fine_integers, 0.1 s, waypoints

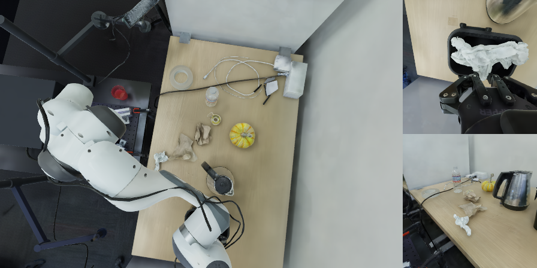R 579 -414 193, -3 -10 -99, 98 17 -5, 29. Camera 515 -94 1058, -1 11 -99, 99 11 1
57879,-41375,19297,20004,23697,-1508,2881

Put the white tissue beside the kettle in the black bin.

58106,-41569,10689,19820,23729,-1544,0
